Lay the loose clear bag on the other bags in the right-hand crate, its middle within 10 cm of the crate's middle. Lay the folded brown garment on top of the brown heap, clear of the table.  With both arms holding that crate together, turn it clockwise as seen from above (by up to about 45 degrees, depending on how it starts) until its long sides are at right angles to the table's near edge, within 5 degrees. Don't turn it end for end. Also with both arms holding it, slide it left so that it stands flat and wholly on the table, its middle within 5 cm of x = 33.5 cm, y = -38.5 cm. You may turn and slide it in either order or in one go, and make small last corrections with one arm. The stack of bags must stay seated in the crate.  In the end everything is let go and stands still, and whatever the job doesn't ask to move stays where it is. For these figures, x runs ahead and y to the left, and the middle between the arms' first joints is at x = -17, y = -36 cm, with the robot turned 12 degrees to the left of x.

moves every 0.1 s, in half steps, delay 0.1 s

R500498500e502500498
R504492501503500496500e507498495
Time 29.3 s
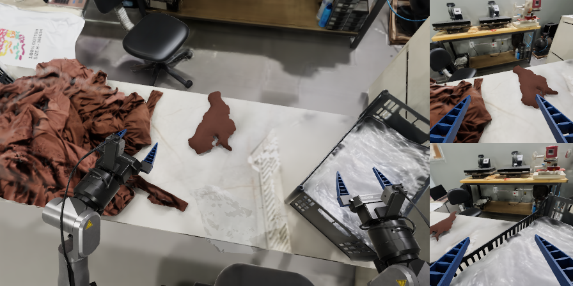C567 R598691312485525596599504514101e580717207 L446692337539527588591501459101e414708222

R507484505507500489500e517496488
R509480507508500483500e524492481
R509474507509500479500e531490476
R507470507513498476500e537486471
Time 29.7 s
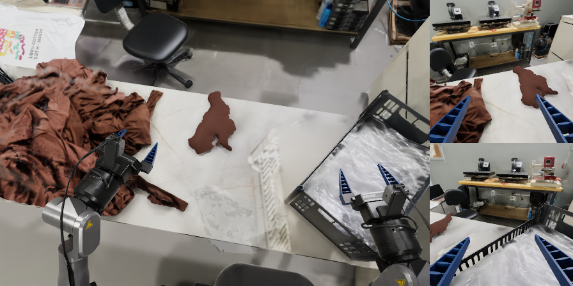C567 R600686313488521597599494514101e583715204 L446692337539527588591501459101e414708222

R501466508515496472500e542482464
R493466509514494470500e548476462
R485466508516492468500e551470459
R477468507516492468500e553464457
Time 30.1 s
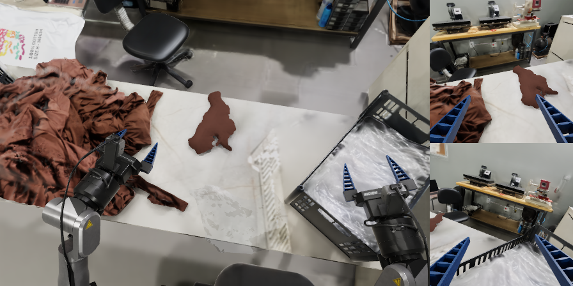C567 R600678315489511599595472514101e592711197 L446692337539527588591501459101e414708222

R466472504516490468500e553458457
R458478499516486468500e553454457
R449486496516484470500e553448457
R442492491515482474500e551442459
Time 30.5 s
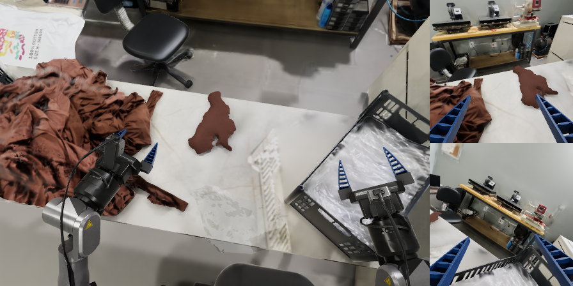C567 R593670316482500598584448515101e603702189 L446692337539527588591501459101e414708222

R438500486513482476500e550436463
R437506480513482478500e546432468
R434514474512480480500e543430472
R438518470510480485500e540428479
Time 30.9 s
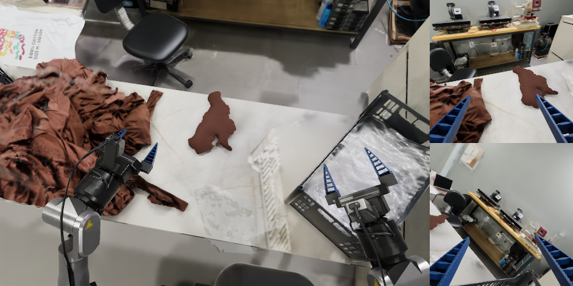C567 R578668312467491594570431518101e614687182 L446692337539527588591501459101e414708222

R443520465509482489500e536428483
R449524460507484493500e531432490
R452524458505484493500e528432494
R460526459504488498500e524434501
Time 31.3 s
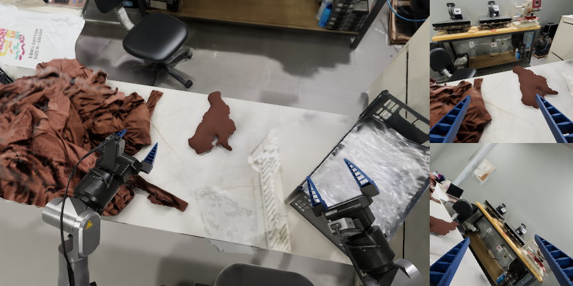C567 R568670305456487589563425520101e621675179 L446692337539527588591501459101e414708222

R467520460504490498500e521440505
R475522463500490500500e517446508
R481516464502492500500e513450510
R486516468500494502500e511458511
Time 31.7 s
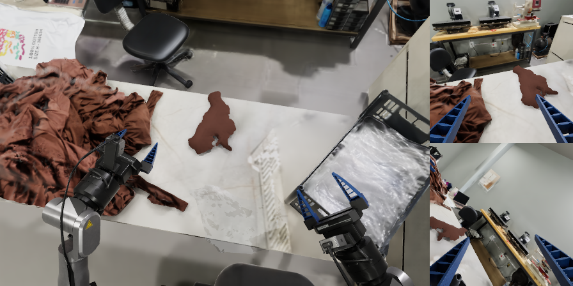C567 R562673297450484585561424522101e625663180 L446692337539527588591501459101e414708222

R489514473e509466511
R493510479500498500500e507472509
R496508484e505480507
R499506492e502490504
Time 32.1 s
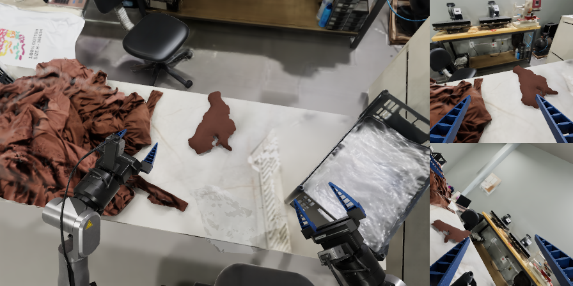C567 R560674292448482584561424522101e627656182 L446692337539527588591501459101e414708222

R499504496e500496502
hold
hold
hold
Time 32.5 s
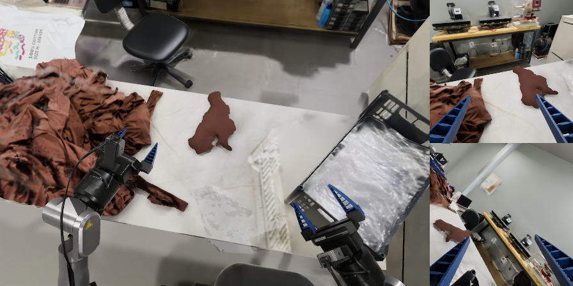C567 R560675291448483583561424523101e627655183 L446692337539527588591501459101e414708223

hold
R492526485503494494500 L515510506494500501500
R486550468508490485500 L530520510486500502500
R491546475506494485500 L529514508490502501500
R491544475506494485491 L530512510490500501500
R486550468508490483491 L534522512486500502500
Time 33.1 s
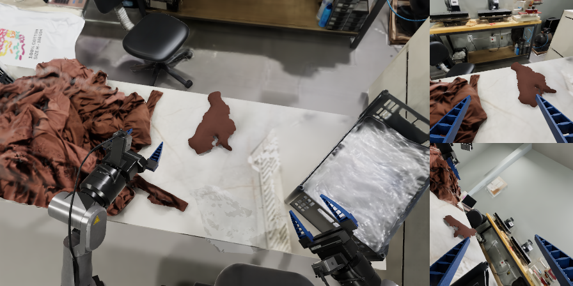C567 R557683286442484580552418522099e627657183 L450695339538534586592498460101e415708227

R488560465508490481495 L542520513486502504500
R488558465510492481495 L538522513484500502500
R486560466510492481495 L540522513484500502500
R486558466508490483500 L540522513484500504500
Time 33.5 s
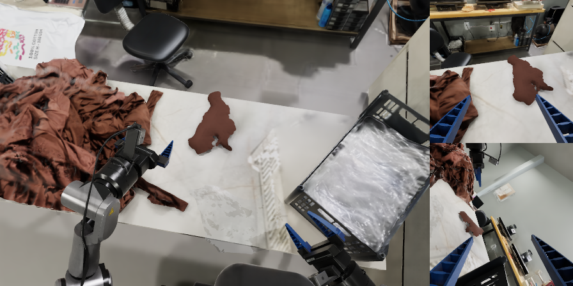C567 R554695278434488574538410519089e626660183 L457700341537544582592495461101e416707236

R486558466510490481495 L540522513486500504500e489478542
R485558464510490481495 L540522513486500502500e483474540
R485558464508490481500 L538526511484500504500
R486558466510492481494 L538524513484500504500
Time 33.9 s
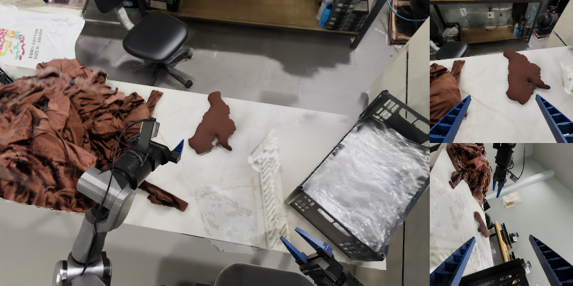C567 R551707270427493568523404515084e625665182 L465705344535553577593492463101e415704245

R486558466510490481495 L538522513484500504500e498472547
R486558466510490481500 L538522513484500502500e492466545
R486558466510490481495 L536524512486500504500
R483560464508490481495e500516514 L538528511484500504500
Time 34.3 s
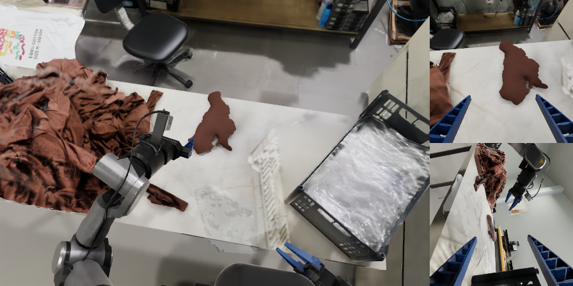C567 R547721261421501561506401508077e623670182 L473710347533563570593489466101e416698255

R485558464510490481500e503514520 L538528511484498504500e506468546
R480558466505494489495 L534526512484498504500e500460544
R472558471501498496495 L530530512485500506500
R468558472 L532532510484498504500
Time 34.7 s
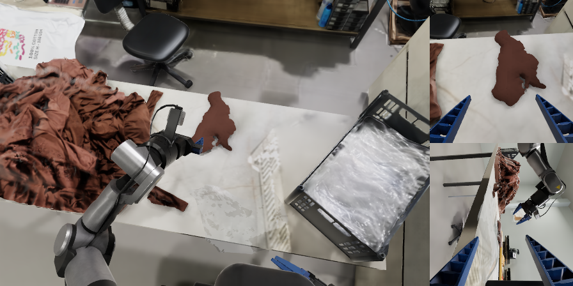C567 R544732255419505558497400504071e622675183 L479715349530571564594488468101e418693263

R455542496e486542518 L531534508484498502500e512472535
R441526515e490540532 L527536509484498502500e506466533
R434514522 L520536512487498506500
R435506530 L519538508486498504500
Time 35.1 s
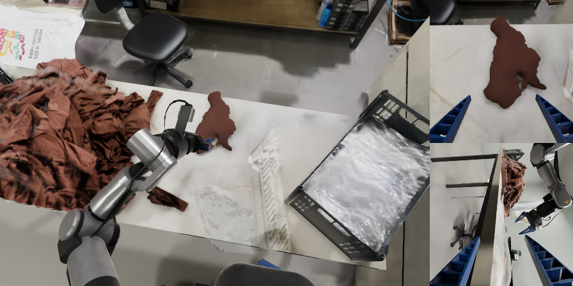C567 R532740255419506558496400504070e618684186 L485723352527579555595486472101e422688271

R442500534 L515536504486498504500e511478523
R451496530e492526531 L508532503488498503500e503472520
R465496523e496516533 L503522506493500505500
R470498518 L504520501
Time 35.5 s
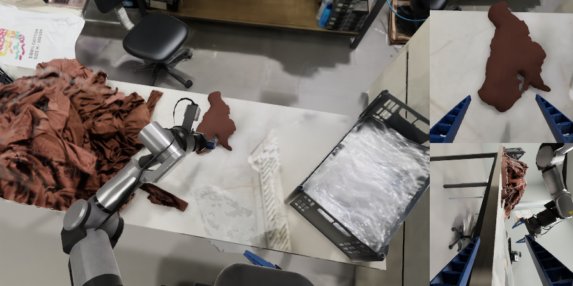C567 R523741260419506558496400504070e615690189 L486729353525583549596486475101e425685274

R474498517 L506518499496500501500
R478498515 L502518500e493482507
R483498512 L502514500e489476509
R487500510 L496510501498500502500
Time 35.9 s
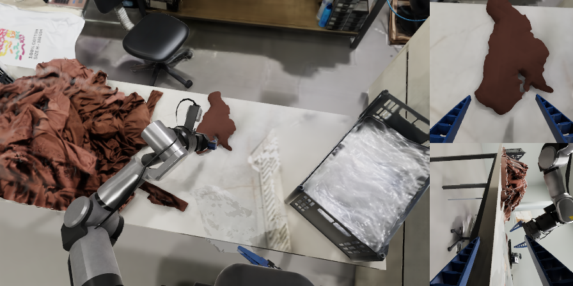C567 R518740263419505558496400504070e614693192 L487732353525584548596485475101e425684275

R489500509 L500510500
R489500507e500504516 L500510500496500502500
R489500507e500504516 L504510498
R489500505 L504510499e497484506
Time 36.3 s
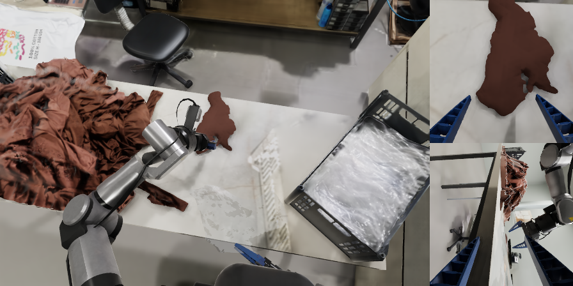C567 R516740265419505558496400504070e613694194 L487734353524585546596486476101e425682276

R493500507 L502508500e493480507
R496500502 L496504501
hold
hold
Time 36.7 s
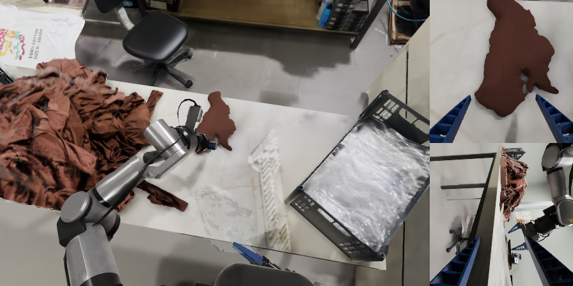C567 R515740265419505558496400504070e613695194 L487734353524586546596486476101e425680277

hold
R498500502500500500460 L502506498
R498500502500500500460 L502510500498498500500
R500500500500500500460 L504512501
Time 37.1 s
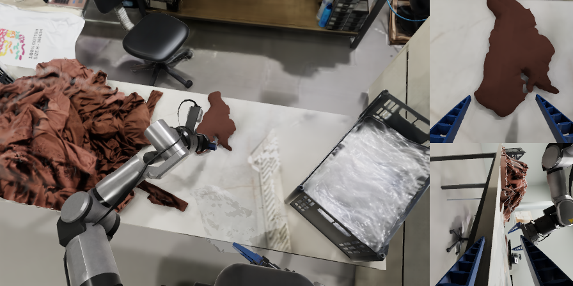C567 R515740265419505558496400504046e613695194 L487735353524586546596486476101e425680277

R500500500500500500463 L506512501500496500500
R500500500500500500476 L504508501
R500502500500500500488 L504510499e499492504
R500502500500500498488 L504512499e499492504
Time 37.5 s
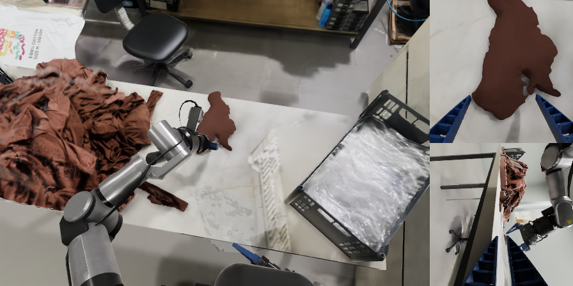C567 R515740266419505558497400504012e613695195 L488737354523586546597486478101e426681277

R500502500500500498488 L502512502
L504512501500498500500
L504510499
L502510500
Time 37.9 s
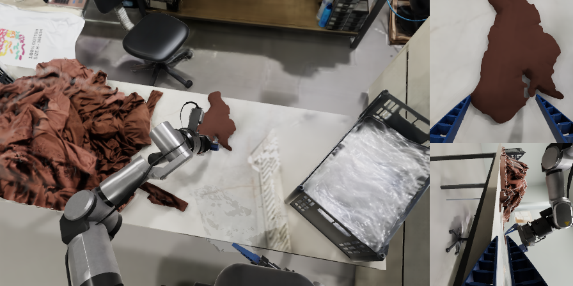C567 R515740266419505558496400503012e613695195 L489739354523586546597486479101e426680278

L502514502
L502514502
L502516500
L500512498
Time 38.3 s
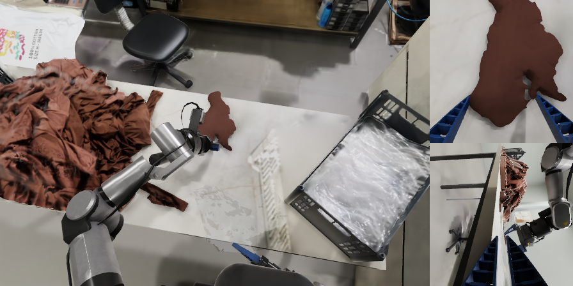C567 R515740266419505558496400503012e613695194 L489741355523586546597485479101e427681278

R500500500 L500500500
L500500500
hold
hold
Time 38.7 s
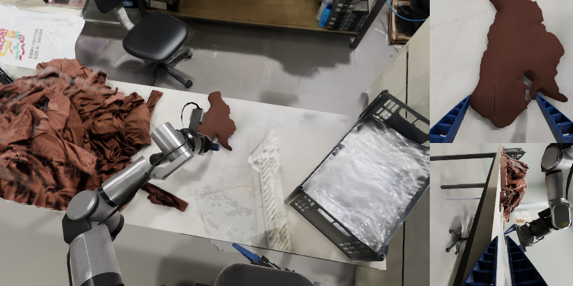C567 R515740266419505558496400503012e613695194 L489741355523586546597486479101e427681278

L500502500500500500483
L500502500500500500483
L502502498500500500489
L504502498
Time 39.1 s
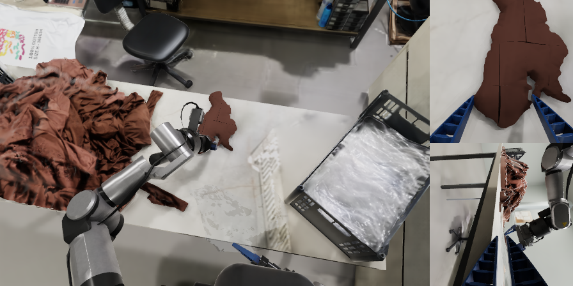C567 R515740266419505558496400503012e613695194 L489741355522586547597486480087e427681278

L504502498
L504502498
hold
L502500498500500500481
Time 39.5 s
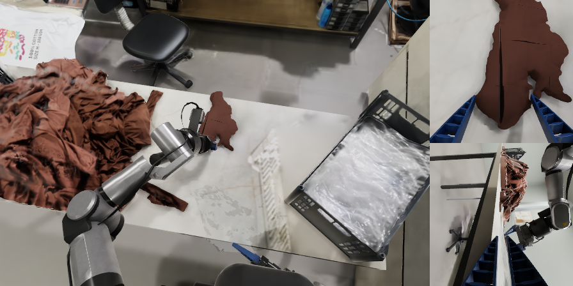C567 R515740266419505558496400504012e613695194 L489741355522586546597486480085e427681278

L502498498500500500481
L498498500500500500472
L496496501500500500480
L494496501500500500460
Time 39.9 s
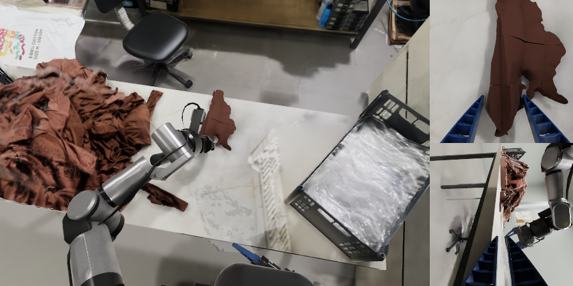C567 R515740266419505558496400504012e613695194 L490741354523585546597485479055e427681278

L492498503500498500460
L490500503500498502461
L492500503500498502468
L492500503500498502468
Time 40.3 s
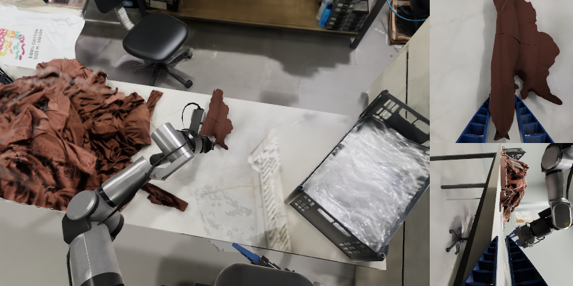C567 R515740266419505558496400504012e613695194 L490741354524585546597485479033e427681278

L494500503500498500468
L494500503
L496500502
L496500502
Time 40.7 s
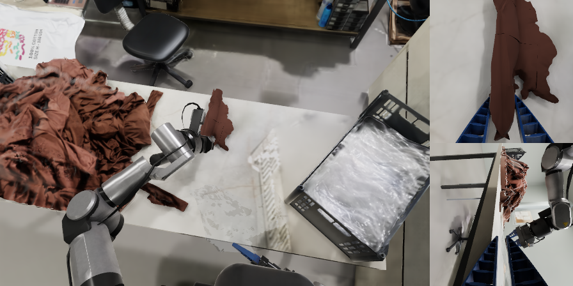C567 R515740266419505558496400504012e613694194 L490741354523586546597485479033e427680278

L496500502
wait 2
R493470509 L494468503
R488438516502500502490 L490436503
R478412531505500505490 L487406512506498499490
R471402544505500507490 L488394514510494497471
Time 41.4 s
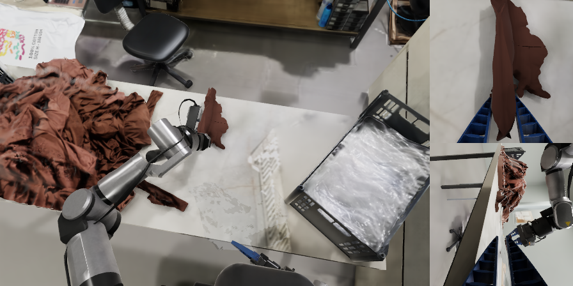C567 R513734268419507558495400505011e614693194 L487734354521586546597487481030e425678278

R469400554507500507490 L478394515512492497471
R467402557507500505490 L470396516512494498472
R465400559507500507490 L462400519512492498490
R465400559509500507490 L460400521512492497490e469442496
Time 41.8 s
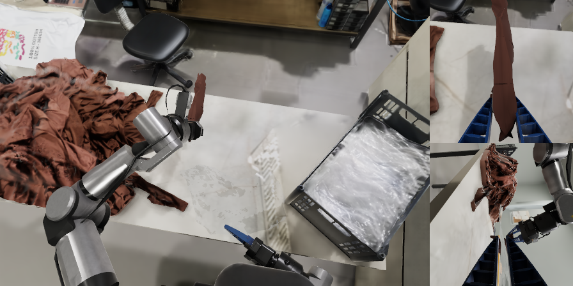C567 R507717278419504558497400504011e614694198 L479714357518583552598488486029e420669279

R465402561507500505490 L458404519512492497490e467438494
R465400561505500505490 L454406520512492500490
R478432535506500503490 L479448509506496501490
R491466511506498503490 L501476504
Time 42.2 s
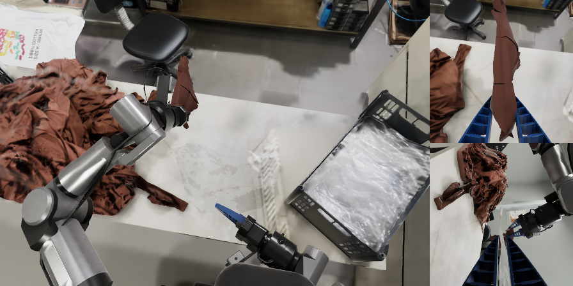C567 R501701289419502558499400503011e609700205 L470698361514580559599489492028e415659278

R498488500 L508492499
R498488500 L508492501
R498488500 L508492501
R498488500 L508492501
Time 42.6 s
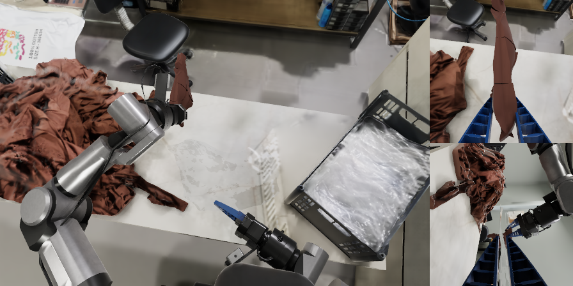C567 R500699290418502558499400501011e609700206 L469696361513579559599489493028e414658278

R498490500 L508494499
R498494498 L506496499
L504498501
hold
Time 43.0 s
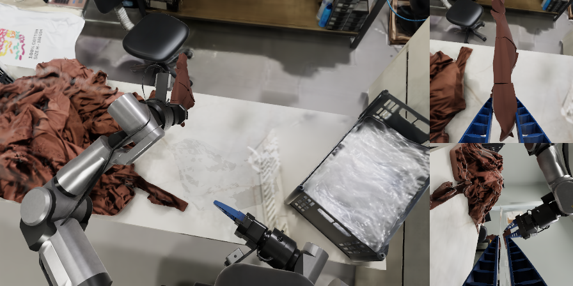C567 R500698290418500558500400501011e609700206 L470696361514579559599488492028e414658278

hold
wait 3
R500498500e498502498
R500490500501500504490e498500500
R498480500503498508490e501498506
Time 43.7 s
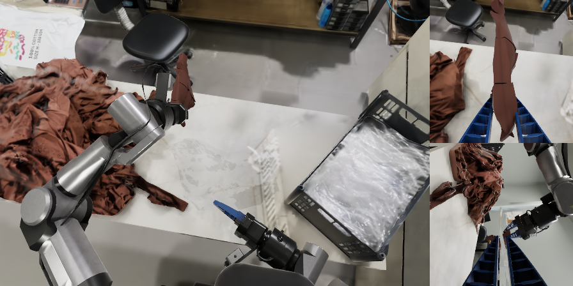C567 R500697290418500558501400500011e609700207 L470696361514579560599488492028e415658278

R496468501505498509490e503496512
R498460500506496513490e504494514
R498448500508496517490e506492517
R502444504506498517490e504492520
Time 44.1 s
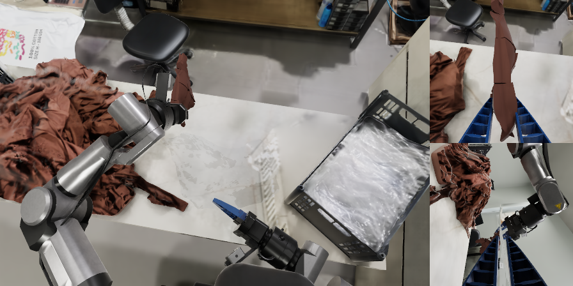C567 R500690290418490556510401497011e609699209 L470696361514579560599488492028e415658278

R507434507507498521490e507490523
R514424512507500525490e510484529
R520426518507502525490e510484529
R529418523507506527490e508484529
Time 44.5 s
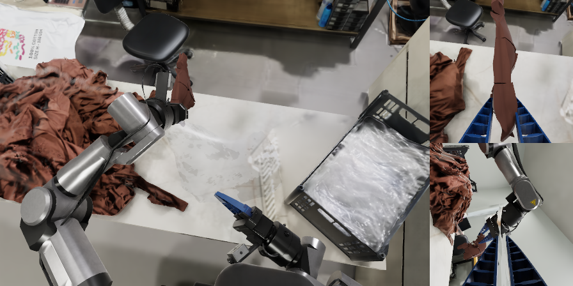C567 R502677292420475555526404494011e611697213 L470695361514579560599488492028e415658278

R540408531510510529490e508482533 L499506496
R549408538508512531486e508480535 L501508494
R560412545508518529483e508478535 L501508494
R567422552504522528481e508476535 L501508494
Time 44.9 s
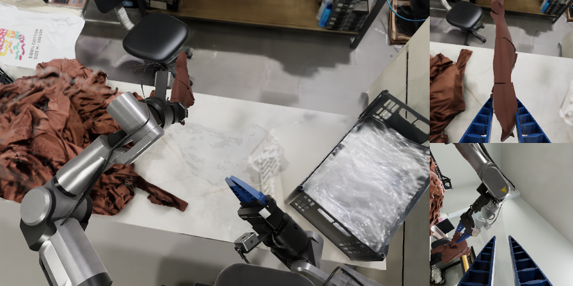C567 R510661299432458559545411489020e613693219 L470694362515578561599488492028e415658278

R574432557500524528480e508474535 L499508494
R580442562497528525479e507474535 L499508494
R587456568495532521478e506472533 L499508494
R589472569490534517479e506470533 L499508496
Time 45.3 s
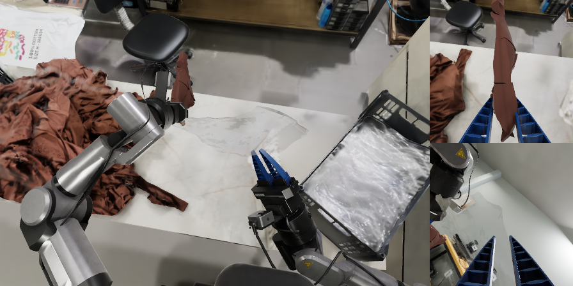C567 R529647313457447573560423479009e614687226 L470695361515579560599488492027e415658278

R587494570484534514491e506468531 L500504500
R589506567481536510492e506468530
R591516563479538507492e506468528
R592526555476540503492e505466526
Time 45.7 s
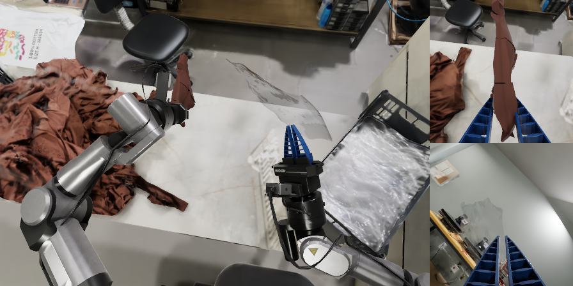C567 R547648326481454587561425474009e616682232 L470695361515579560599488492027e415658278

R591534547474540499492e505466524
R588540539469538496492e505466522
R586544529469536494492e504466520
R583546518469534492492e504466518
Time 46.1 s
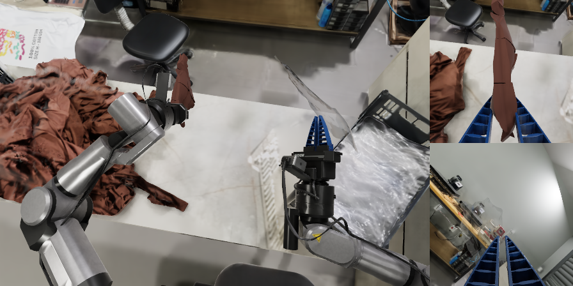C567 R567657335509474596553420473008e616675237 L470695361515579560599488492027e415658278

R580550508466534490492e502468516
R574546499466532488492e502470516
R567542491466530488492e502472514
R563538486468526488492e502472512
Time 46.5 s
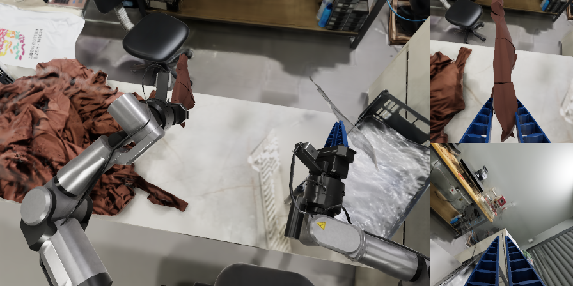C567 R584667336532497595542411483008e617669240 L470695361515579560599488492027e415658278

R556534481470522488492e501474510
R552532477470522486492e501476508
R545530474470520488492e499480508
R537528475475516491493e501482504
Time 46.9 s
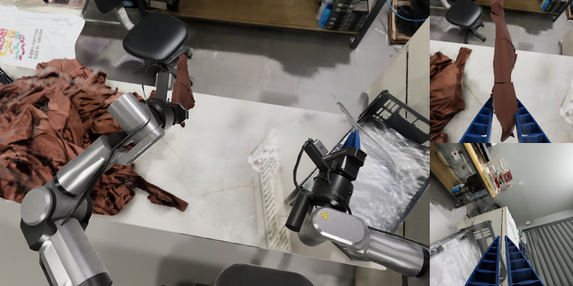C567 R596674332548513587532405496007e617664242 L470695361514579560599488492027e415658278

R531522478479512491494e502486502
R526520481481510492494e502488502
R518516484485508496494e500492502
R511510491489504495494e500496500
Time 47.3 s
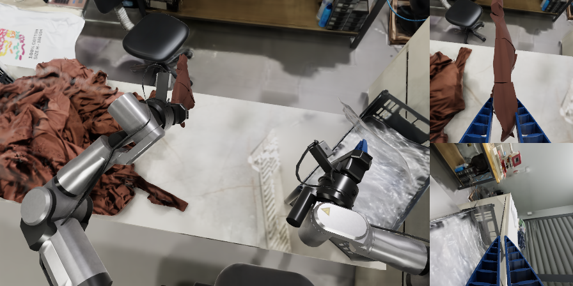C567 R602677328556521580528404505006e617661242 L470695361514579560599488492027e415658278

R503508496494500497495e500498500
R502508498
R500508498
R500506498
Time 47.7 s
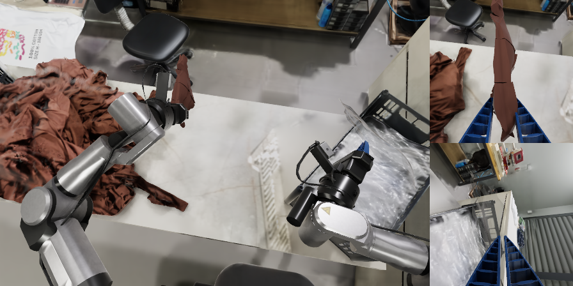C567 R602678327558522579527404507005e617661242 L470695361514579560599488492027e415658278

R500506498
R500506500
R500504500
hold
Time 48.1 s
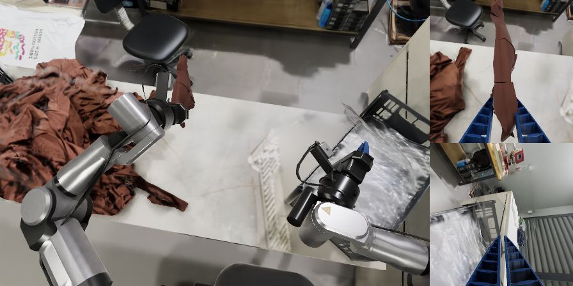C567 R602678327557522579526404508005e617661242 L470695361514579560599488492027e415658278

hold
hold
hold
R505512507498510502495 L473484493500496498490
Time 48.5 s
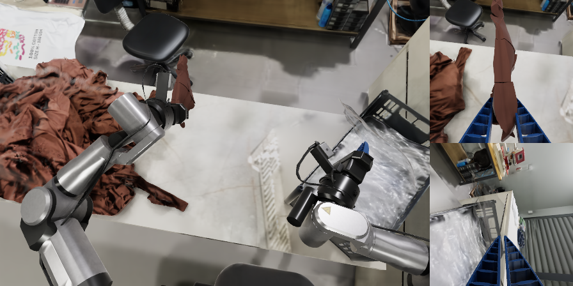C567 R602678327557523579526404508005e616660244 L470695361514579560599488492027e414658277

R512524513497520504495 L448470488498492498490
R510526515497522504495 L440460489500492498490
R510522515496522502496 L444458489500492498490e464454472
R514500516499522496500e450408555 L440460487498490498490e466448470
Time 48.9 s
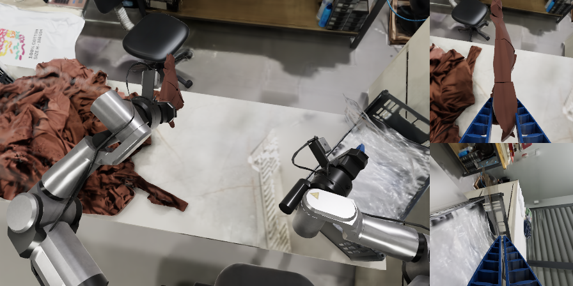C567 R604686328566529570533406509003e612656249 L461690359512580559599487497027e410654274

R510500519502520498500 L438460490498490500490
R504502514502512498500 L459476493
R503510510500512500498 L459472493500494498490
R505518509498518502498 L448464488498492496490e478460471
